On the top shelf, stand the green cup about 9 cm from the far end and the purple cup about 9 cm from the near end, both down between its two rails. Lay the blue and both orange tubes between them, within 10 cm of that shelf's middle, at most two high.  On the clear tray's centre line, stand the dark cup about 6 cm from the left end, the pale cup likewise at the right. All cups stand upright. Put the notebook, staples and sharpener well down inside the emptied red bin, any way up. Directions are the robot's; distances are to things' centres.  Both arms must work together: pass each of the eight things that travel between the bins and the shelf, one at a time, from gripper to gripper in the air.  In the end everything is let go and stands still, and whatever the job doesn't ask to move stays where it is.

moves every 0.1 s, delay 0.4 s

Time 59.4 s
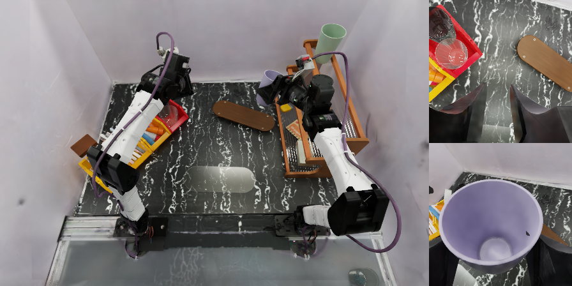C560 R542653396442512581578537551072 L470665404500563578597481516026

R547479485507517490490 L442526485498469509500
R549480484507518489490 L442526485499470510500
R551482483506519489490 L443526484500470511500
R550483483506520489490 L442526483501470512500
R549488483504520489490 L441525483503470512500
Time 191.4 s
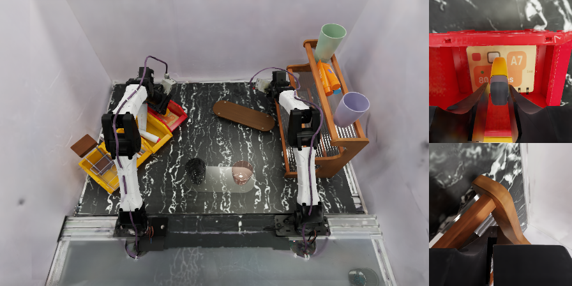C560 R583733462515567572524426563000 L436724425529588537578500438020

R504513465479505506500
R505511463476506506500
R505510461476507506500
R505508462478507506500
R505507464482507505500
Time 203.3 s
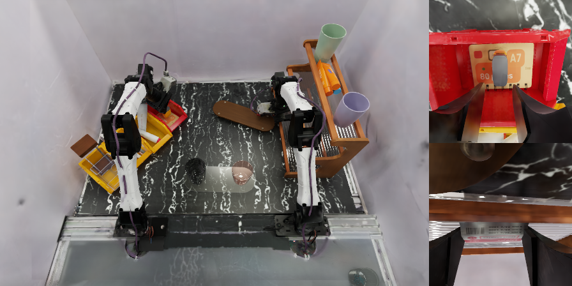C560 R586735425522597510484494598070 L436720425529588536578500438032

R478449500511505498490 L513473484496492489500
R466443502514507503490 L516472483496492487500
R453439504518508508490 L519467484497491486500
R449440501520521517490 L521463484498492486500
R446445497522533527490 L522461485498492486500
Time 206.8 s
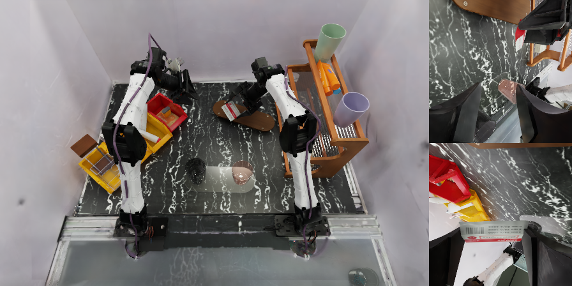C560 R515703409445583508557545431070 L480683406571566525570429490041

R469445489481513521490 L510482490501500495500
R476449490488509517490 L506483491501500496500
R484453491496504513490 L503483492501500496500
R489455492501502511490 L502483491501500497500
R492455493505500509490 L502483491502501497500
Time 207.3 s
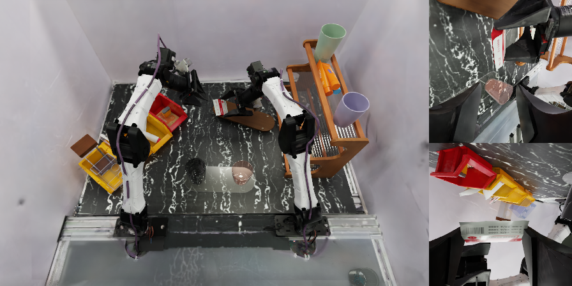C560 R505699406432573499527523406070 L487681404573565522567426494041

R493456493506499509490 L502483491502501497500
R493456493507498509490 L502485491502501497500
R493457493507498509490 L501489493
R494461494507498508490 L501496497
R495470495505498506490 L501503501
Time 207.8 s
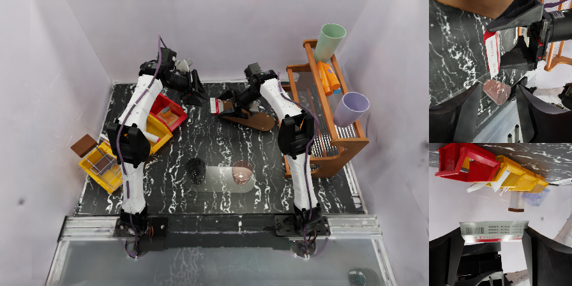C560 R501697405427568495515510402070 L488680404573564523567426494041

R497485497503498503490 L500506502
L500506502
R500506503 L500507502
R500506503 L500506502
R500507503 L500506502
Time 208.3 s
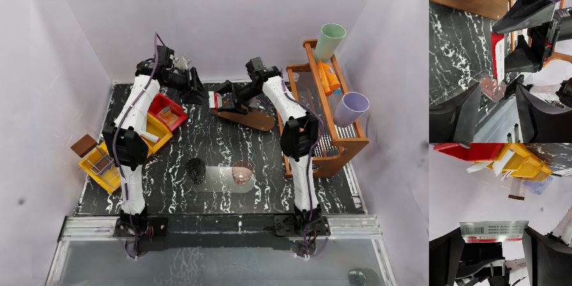C560 R499685403422562498515517403070 L489675402575561524564424492041

R501508502 L500506502
R501511502 L500506502
R501511502498500498490 L500505502
R501510502 L500505502
R501506501 L500504501
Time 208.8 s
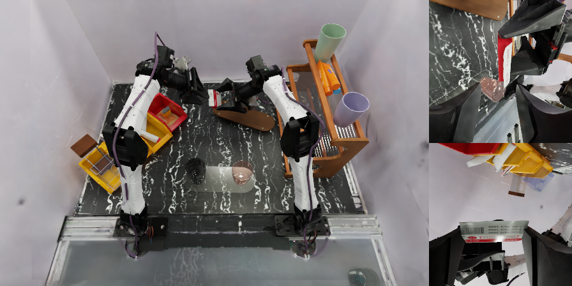C560 R499683403421561499516519403070 L489675402575561524564424492041

hold
hold
hold
L508504505501498501500
L516509510501496502500
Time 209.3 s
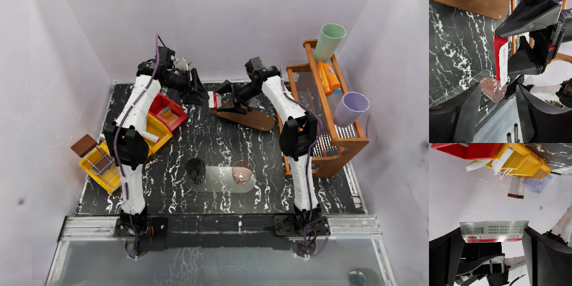C560 R499686404422562497516516403070 L489677402575562523565424493041

L523514511501497502500
L525519512501497503500
L520522511500497503500
L515521510500497503500
L507514509500497502500
L502508509501497502500
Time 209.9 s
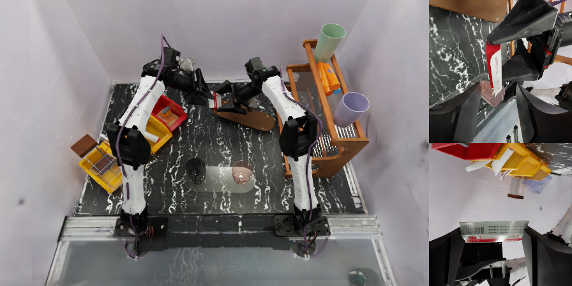C560 R499686404422562498516517403070 L493678403575561523564424492041

L499504507501497502500
L498503506501497502500
L497502506501498502460
L497502505501498502460
L498502505501498501471
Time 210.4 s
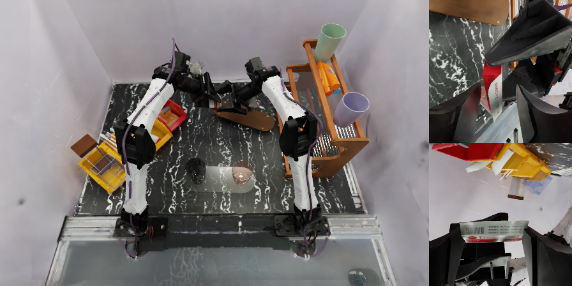C560 R499686404422563498516517403070 L500684404575563522565425493041

R499499499 L500498503501499500484
R499499499 L500498503501499500484
R499499499 L500498503501499500484
R499499499 L500498503
L500498503
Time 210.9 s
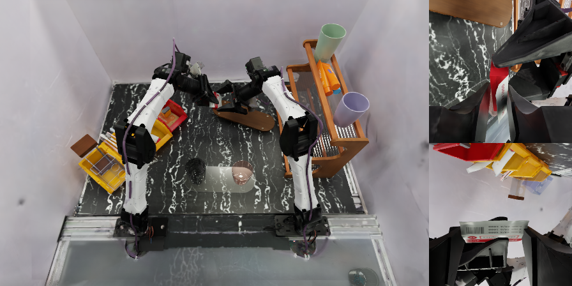C560 R499686404422563498516517403070 L499685405574564523566426494017

L500498503
L500498503
L500499503
R499499498 L500499502
R499500498
R499499498
R499499498
R499499498
R499499498
R499499498
R500499498
R500499498
R500499498
R500499498
R500499498
R500499498
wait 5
R499499499499500500520
R499499499499500500520
R499499499499500500519
R500499502 L500500496
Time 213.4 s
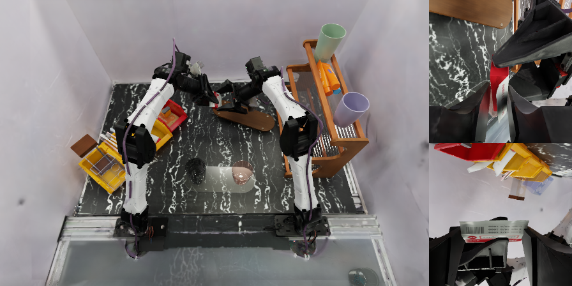C560 R499686405422563499516518403070 L499685405573564523567426494017

R501499503 L500500495
R501499503 L500500496
R500499503 L499500496
R513492500503499499500 L499500496
R526486498504497498500 L500501496
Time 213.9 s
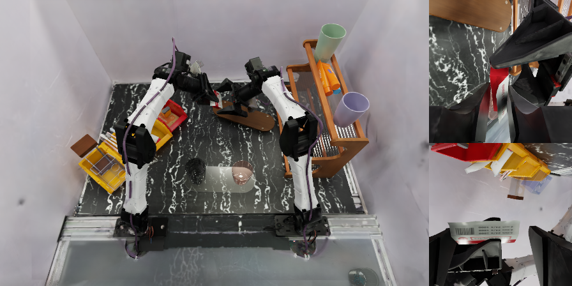C560 R499686403422563497516516403090 L499684406573564526566425496016

R537483499516493493500 L483507498505506507490
R543482501528490490500 L465513503511508514490
R540492502531490487500 L452517508514508518490
R534497502532491485500 L445520510513507520490
R527503502529491485500 L445520510512507520490
R523510505525492485500 L448519508511508520490
R523515510526492484500 L450519507511509521490
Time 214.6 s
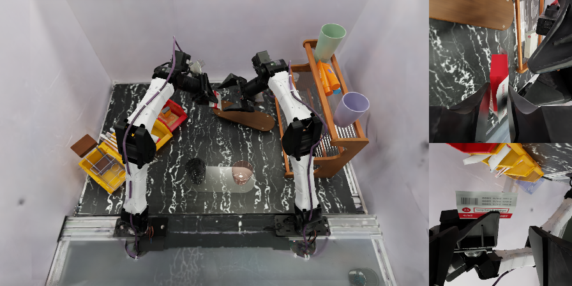C560 R505679402424565501523529407090 L497685406572565526569429485016

R524517512527491483500 L450521507510509521490
R524515512527491483500 L450522507509509521490
R523510512528491484500 L449522507508509521490
R523508512527492484500 L450521506506509521490
R523509512527492483500 L451521505505510521490
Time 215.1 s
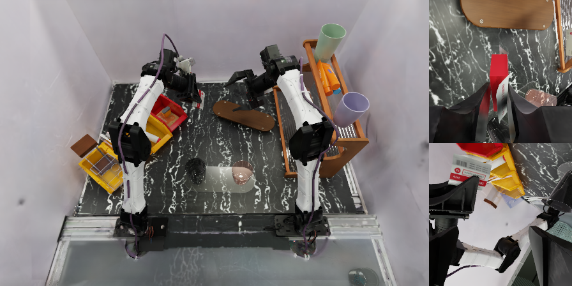C560 R512674398430571512539552424090 L480690411560573532580449467016

R523509513527491482500 L452521504505510521490
R523509514528490481500 L452520503505511521490
R522510515526490481500 L449520503504512522490
R520510515524491482500 L446522503503512523490
R520510514525490481500 L453522500500509519490
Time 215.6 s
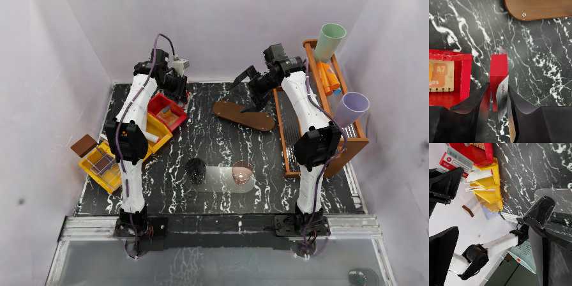C560 R517673396438575523556563446090 L465695416547580537583473452016

R521509512526488479500 L460520499498506515490
R520508512526488479500 L474514495497503510490
R520505514525489480500 L483511493496501506490
R520506515524489480500 L489508491495500504490
R520507516524489479500 L491508491495499503490
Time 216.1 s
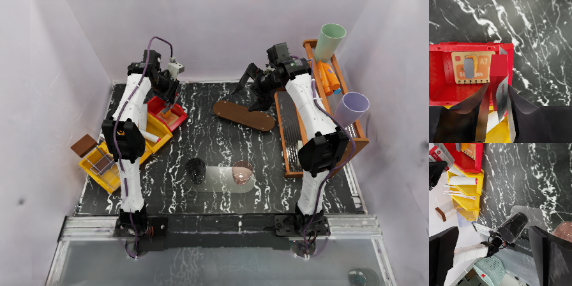C560 R523672395446577534572563472090 L450700420534585540579497439016

R520508515524489479500 L491508491495498502490
R520506514524489478500 L492508491495498502490
R520504515523489479500 L492507492495498501490
R520502518522490479500 L494507492496498501490
R522502518524489476500 L496506494496499501490
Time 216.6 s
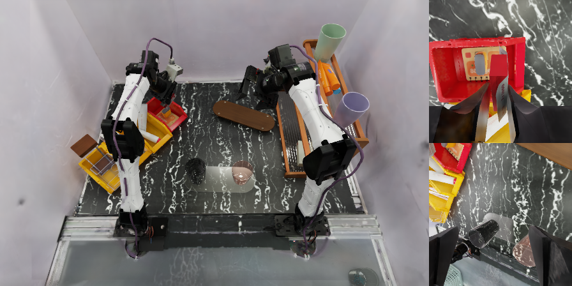C560 R527671393453577543585553500090 L447701421531587539577502436016

R524504516525487473500 L499505496
R523504514524487473500
R522500514523488476500 L502498501
R518500515519493481500 L502498502
R514503515514496486500 L502498502
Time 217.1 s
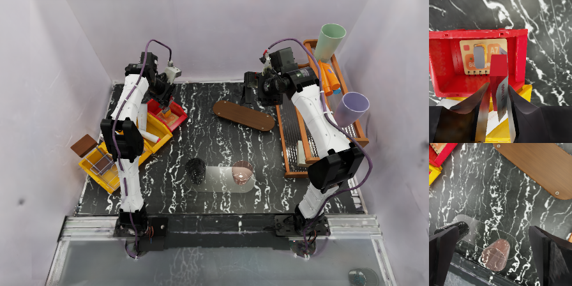C560 R532670391459575552591532525090 L444703419529589536578500438016

R510505517510500490500 L502498502
R508506519507502493500 L501498502
R507507519506503494500 L502497502
R507507519505503495500 L502497502
R506507518505504496500 L501497502
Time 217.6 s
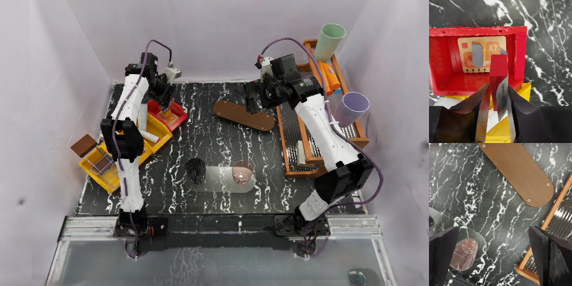C560 R536668388464573559589508544090 L444703418528589535578500438016

R506507518505504496500
R505507517504504497500
R504504514503503498500
R502503510
R501504507
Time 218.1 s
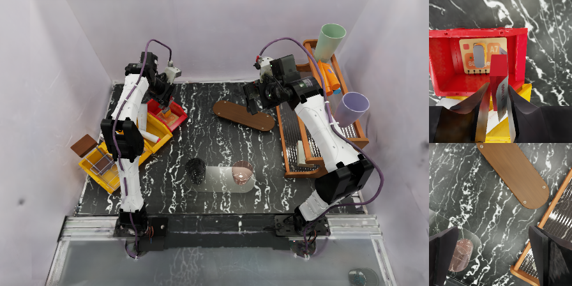C560 R537669389466572560589504545090 L444703419528589536578500438016

R500506504
R500506501
R500504499
R500501498
R500500498
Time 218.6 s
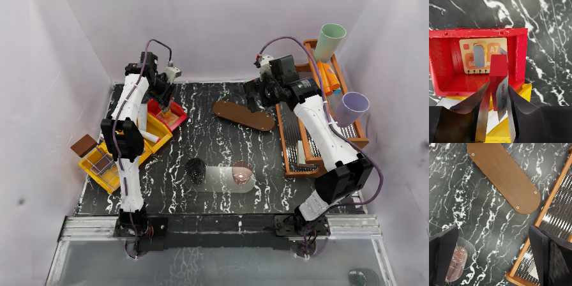C560 R538669393469570565590500543090 L444703419528589536578500438016

R500500498
R500500498
R500500498
R500500498
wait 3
L501512505503500499490
L501523510505500499490
L501539509505500499490
L501539507505500499490
